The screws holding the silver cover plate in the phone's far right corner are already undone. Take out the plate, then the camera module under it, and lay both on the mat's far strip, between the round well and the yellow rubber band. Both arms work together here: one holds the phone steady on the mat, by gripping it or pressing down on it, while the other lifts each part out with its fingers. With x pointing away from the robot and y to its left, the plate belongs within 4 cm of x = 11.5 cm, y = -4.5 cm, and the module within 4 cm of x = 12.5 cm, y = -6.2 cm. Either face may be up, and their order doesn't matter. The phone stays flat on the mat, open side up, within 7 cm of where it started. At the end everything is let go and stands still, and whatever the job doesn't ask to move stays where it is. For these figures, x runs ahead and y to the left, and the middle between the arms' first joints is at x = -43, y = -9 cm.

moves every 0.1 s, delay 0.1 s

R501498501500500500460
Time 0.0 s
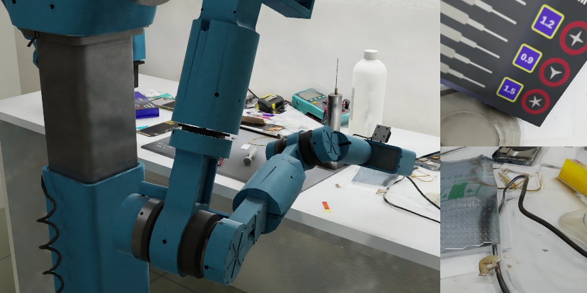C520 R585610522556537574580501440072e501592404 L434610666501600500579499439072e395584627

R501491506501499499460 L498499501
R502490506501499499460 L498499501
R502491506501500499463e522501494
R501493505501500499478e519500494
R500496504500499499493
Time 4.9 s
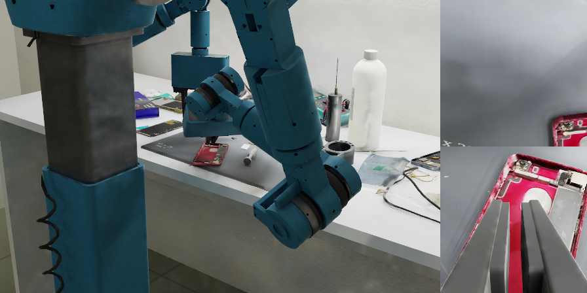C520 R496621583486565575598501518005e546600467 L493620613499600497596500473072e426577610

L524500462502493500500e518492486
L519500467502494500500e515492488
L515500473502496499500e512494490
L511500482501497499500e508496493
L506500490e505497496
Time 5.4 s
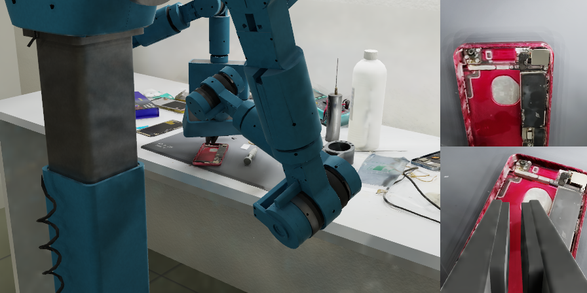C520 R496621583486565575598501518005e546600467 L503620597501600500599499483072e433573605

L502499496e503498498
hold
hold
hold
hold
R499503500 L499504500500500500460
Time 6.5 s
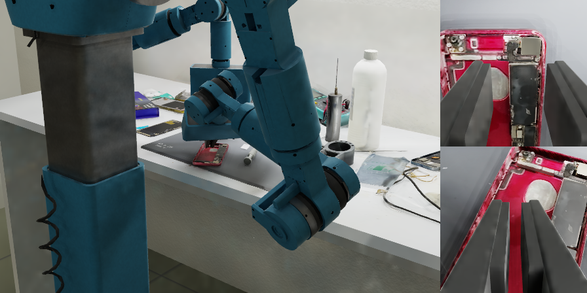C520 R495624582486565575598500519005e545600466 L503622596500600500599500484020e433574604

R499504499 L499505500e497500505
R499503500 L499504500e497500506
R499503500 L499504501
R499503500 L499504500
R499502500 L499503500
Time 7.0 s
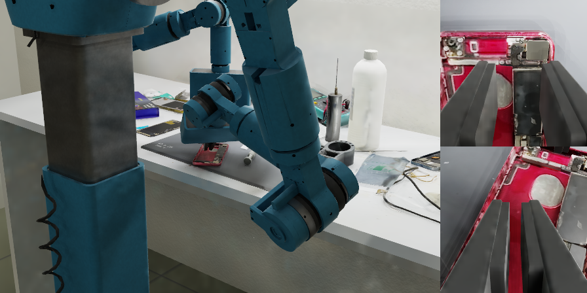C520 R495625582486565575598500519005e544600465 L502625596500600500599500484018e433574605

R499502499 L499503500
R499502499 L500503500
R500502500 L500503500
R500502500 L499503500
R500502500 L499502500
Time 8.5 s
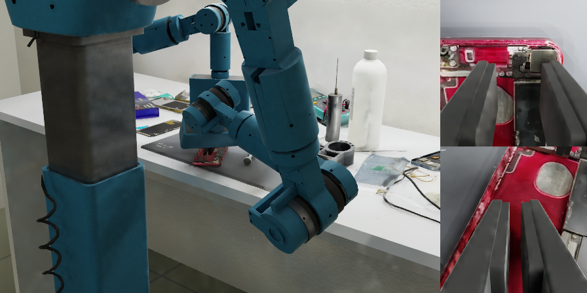C520 R494628582486565575598500519005e544601464 L502628596500600500599500484018e431575605

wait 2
R500501500
R499502500
hold
R500501500
R500502500
R500503499
R500502500
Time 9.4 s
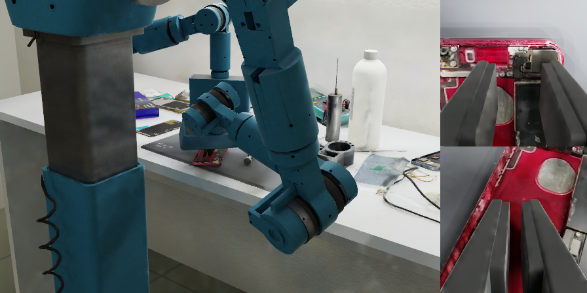C520 R494629582486565575598500519005e544601464 L502628596500600500599500484018e431575605

R500502500
R500502500
R500503500
R500500500
R500500500
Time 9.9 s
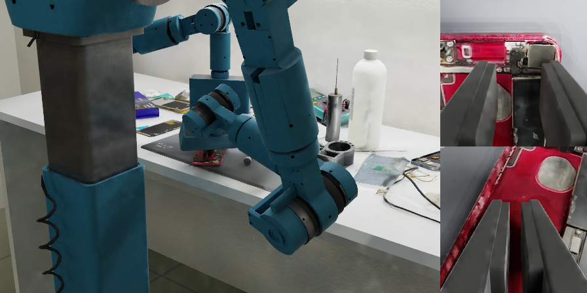C520 R494629583485564575598500519005e544601463 L502628596500600500599500484018e431575605

hold
hold
R500502500
R500503499
R500502499
R500502499
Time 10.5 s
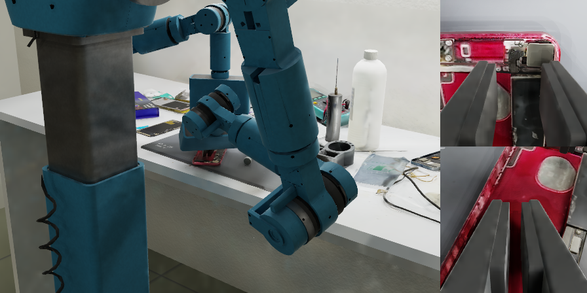C520 R494629583485564576598500519005e544601463 L502628596500600500599500484018e431575605

R500502499
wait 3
L499501500
L499501501
L499502502
L499502501
L498502501
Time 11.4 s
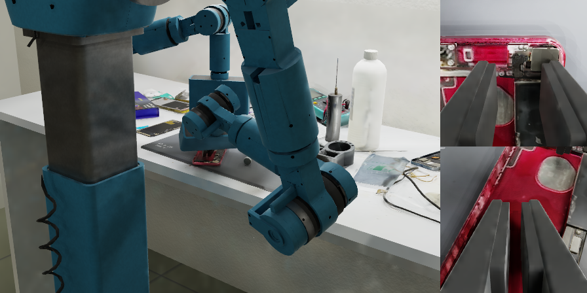C520 R494629583485563576598500519005e544601463 L502629597500600500599500484018e431576605

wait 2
L500501500
hold
L500502500
hold
L500502500
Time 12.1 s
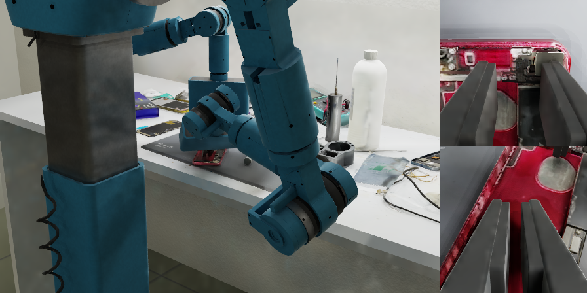C520 R494629583485563576598500519005e544601463 L501630597500600500599500484018e430576605

hold
L500501500
L500500500
hold
L500500500
L500499500
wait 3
L500499499
hold
L499500499
hold
L499500498
L499500497
L498500496
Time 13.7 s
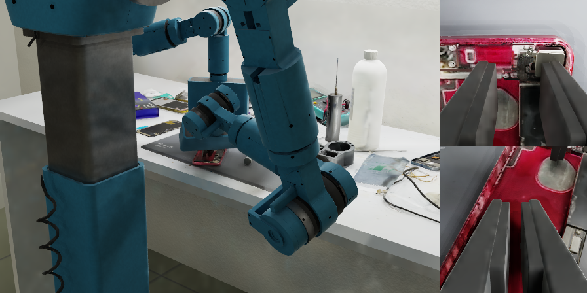C520 R494629583485563576598500519005e544601463 L501630596500600500599500484018e430577605

L498500496
L499500497
L499500498
L498500498
L498500498e499504494
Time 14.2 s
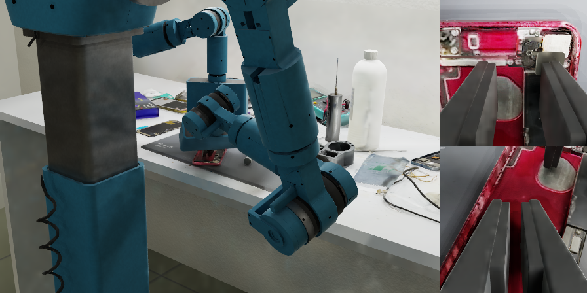C520 R494629583485563576598500519005e544601463 L500630595500600500599500484018e430577604

L499500498e500504493
L499500497
L499501498
L499500498
L498500497
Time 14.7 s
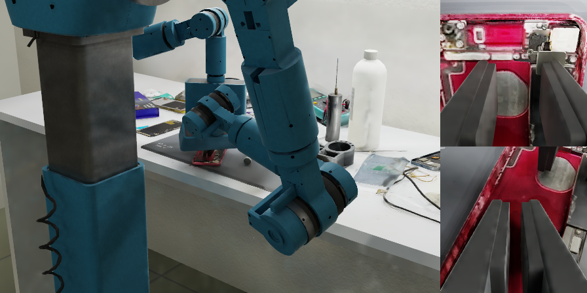C520 R494629583485563576598500519005e544601463 L500630594500600500599500484018e429579602

L499500498
L499500498
L498500498
L498500498
L499500498
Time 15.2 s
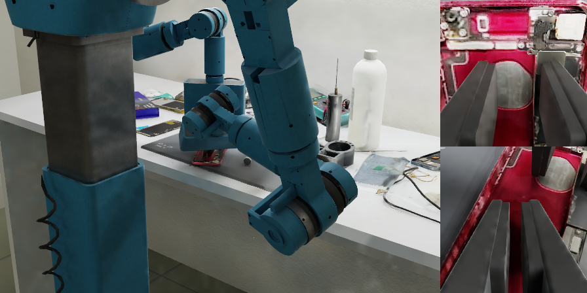C520 R494629583485563576598500519005e544601463 L499630593500600500599500484018e429579602

hold
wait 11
L500497500
L500493500500498500500
L501494501
L503496501
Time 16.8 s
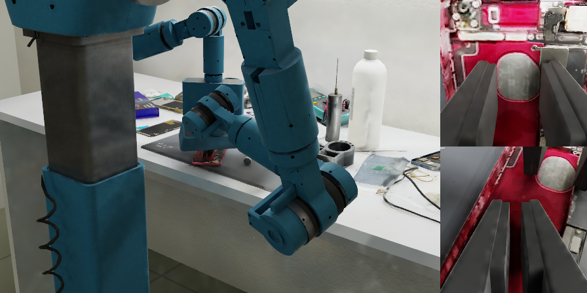C520 R494629583485563576598500519005e544601463 L498629593500600500599500485018e429579602

L503499501
L503500501
L502500501
L502500501
L503500501
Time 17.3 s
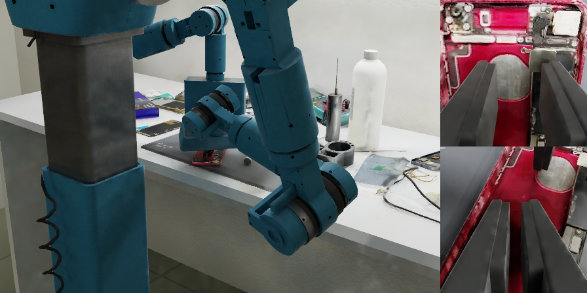C520 R494629583485563576598500519005e544601463 L499629593500600500599500486018e430578602

L503500501
L502500501
L502500501
L502500501
L502500500
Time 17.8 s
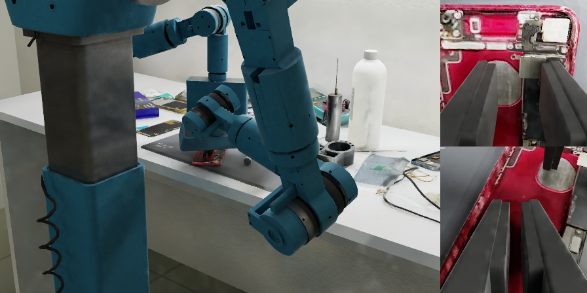C520 R494629583485563576598500519005e544601463 L501629594500600500599500486018e431578602

L502501500
L502502501
L501502501
hold
hold
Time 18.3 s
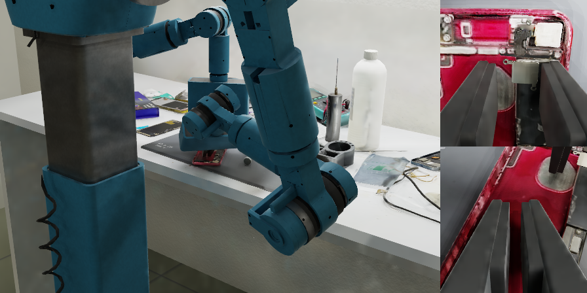C520 R494629583485563576598500519005e544601463 L501629594500600500599500486018e431577602

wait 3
L501500501
L502501501500501500500
hold
L500501501
hold
L500501500
L501502500
hold
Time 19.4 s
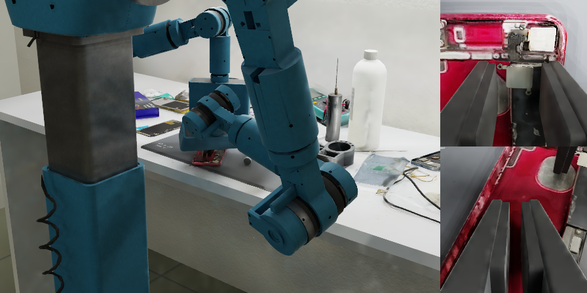C520 R494629583485563576598500519005e544601463 L502630594500600500599500485018e431577602

L500501500
hold
hold
L500499500
L499498500
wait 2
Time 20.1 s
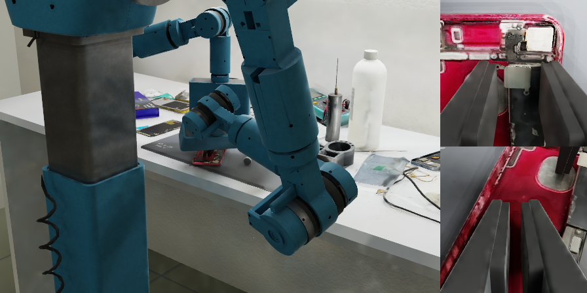C520 R494629583485563576598500519005e544601463 L502630594500600500599500484018e431577602

hold
hold
L500500500
L500501501
hold
hold
hold
hold
L500501500
L500502500
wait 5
L500501500
hold
hold
hold
hold
L500500500500500500491
L500500500500500500491
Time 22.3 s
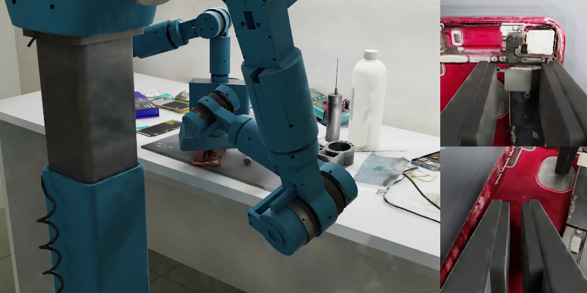C520 R494629583485563576598500519005e544601463 L503630594501600500599499484013e431577602

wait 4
L500502500
L500503500
hold
hold
L500500500
hold
hold
hold
L500499500
L500498500
L499498500
hold
hold
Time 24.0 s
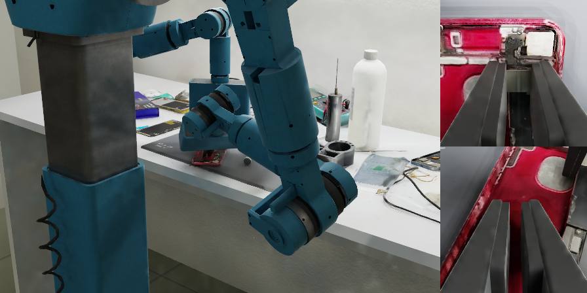C520 R494629583485563576598500519005e544601463 L502630594500600500599500485010e431577602

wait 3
L500498500
L501497500
L501493500
L500489500
L500481500
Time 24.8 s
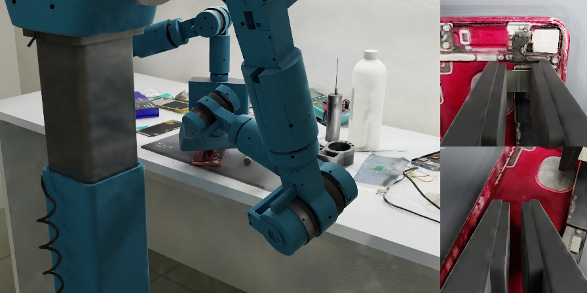C520 R494629583485563576598500519005e544601463 L501627594499600500599501484010e432576602

L500476499
L501486499
L501496500
hold
hold
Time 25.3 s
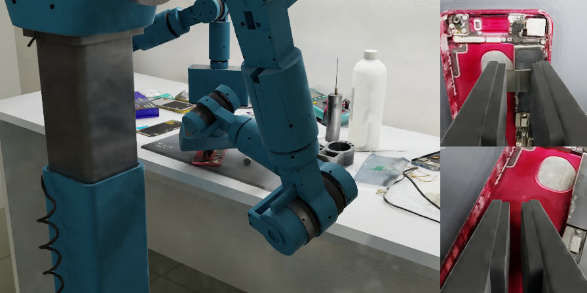C520 R494629583485563576598500519005e544601463 L502622594500600500599500484010e434573604

L505502505501502500500e502497503
L517508520502506499500e507488509
L528513539503510499500e511479516
L532514554505513499500e514472520
L529511560506513498500e513470520
L522507556506510498500e510473517
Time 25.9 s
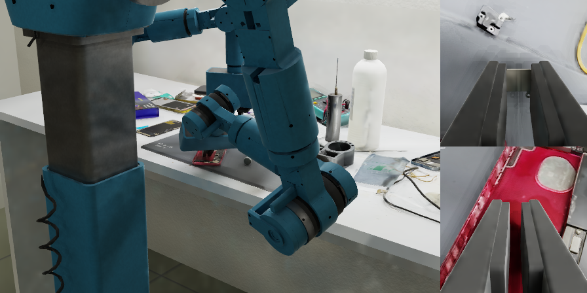C520 R494629583485563576598500519005e544601463 L516628615503600507594499465010e438565609

L512503538504505499500e507482511
L503500514e503492504
L500499503
hold
hold
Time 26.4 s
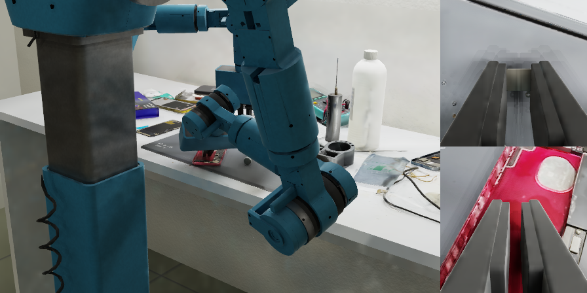C520 R494629583485563576598500519005e544601463 L519629625505599510592500461010e440559613

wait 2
L500501500
L500502500
L500503500
L500503500
L500502500
L500502500
L500503500
hold
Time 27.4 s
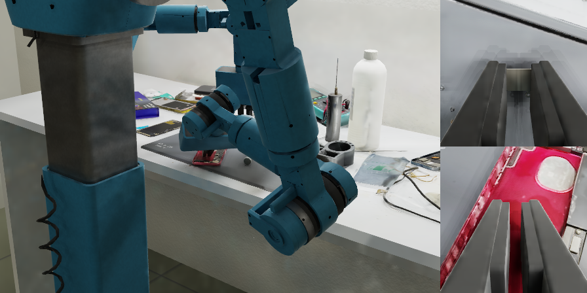C520 R494629583485563576598500519005e544601463 L519630625505599510592499461010e440559613

L500501500
L500502500
L500503500
L500502500
L500502500
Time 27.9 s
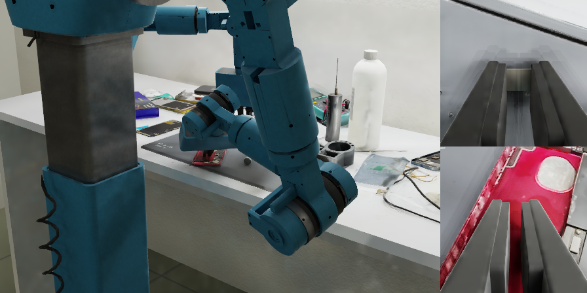C520 R494629583485563576598500519005e544601463 L519631625505599510592499461010e440559613

L500502500
hold
L500501500
L500502500
hold
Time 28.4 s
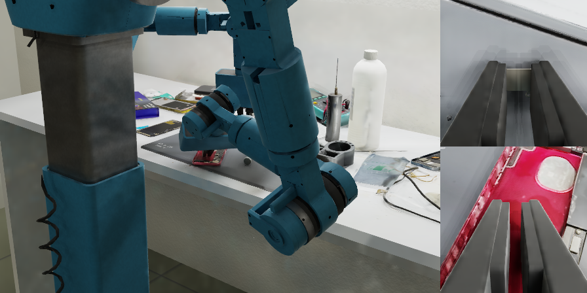C520 R494629583485563576598500519005e544601463 L519632625505599510592499461010e440559613

hold
hold
hold
L500500500500501500504
hold
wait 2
